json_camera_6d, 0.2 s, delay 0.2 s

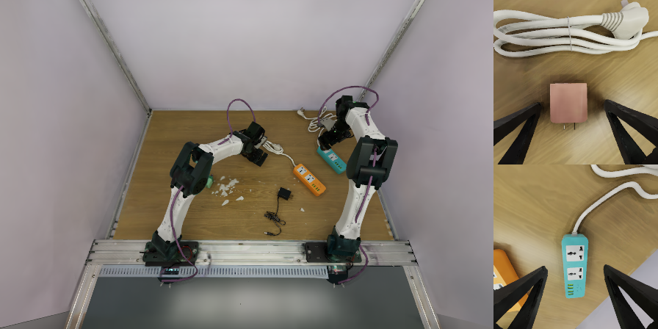R 382 -96 946, 2 40 91, 85 -49 20, 77. L 35 -43 994, 24 18 95, 81 51 -30, 86. Camera 849, 0 -51 -86
{"right": {"position": [0.382, -0.096, 0.946], "rotation": [-0.531, -0.770, 0.352, 0.847, -0.494, 0.197], "gripper": 0.077}, "left": {"position": [0.035, -0.043, 0.994], "rotation": [0.535, -0.845, 0.021, 0.810, 0.506, -0.297], "gripper": 0.086}}

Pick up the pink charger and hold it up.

{"right": {"position": [0.382, -0.091, 0.949], "rotation": [-0.530, -0.768, 0.359, 0.848, -0.487, 0.211], "gripper": 0.078}, "left": {"position": [0.034, -0.044, 0.996], "rotation": [0.534, -0.846, 0.018, 0.810, 0.505, -0.297], "gripper": 0.045}}
